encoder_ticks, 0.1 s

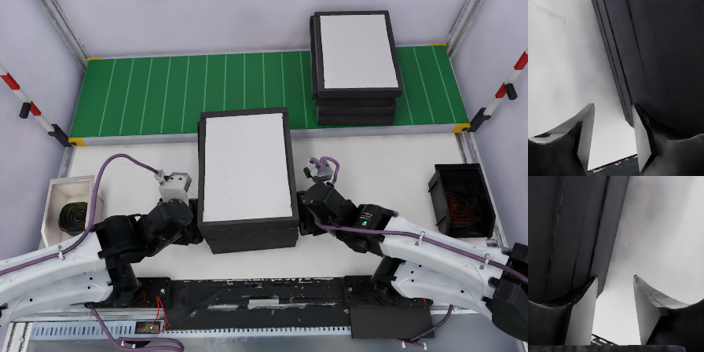R joints 55 52 27 -24 16 35, 162 -122 84, 59 36 -73, 31 -93 -21, 38. L joints -61 45 25 -32 -25 -46, 144 143 87, 64 -29 -72, -18 -96 22, 39. Camera -177 -51 953, 46 3 -89, 0 -100 -4
2670,2643,2353,1775,2233,2450,38,1354,2557,2334,1681,1761,1520,39

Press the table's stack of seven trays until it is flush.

2702,2650,2367,1817,2256,2485,38,1324,2574,2353,1719,1731,1488,38
